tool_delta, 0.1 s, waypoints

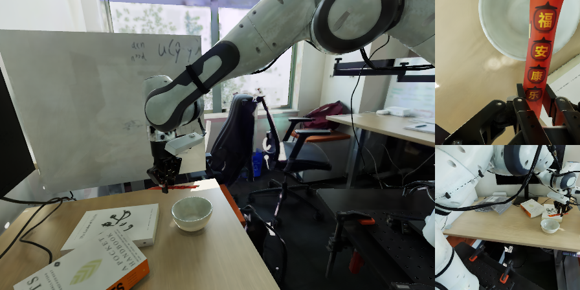R -167 357 611, 2 100 -3, -50 -1 -86, 25. Camera 467, 0 33 94, 100 1 0

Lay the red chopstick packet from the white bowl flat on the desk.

R504497494502499500475
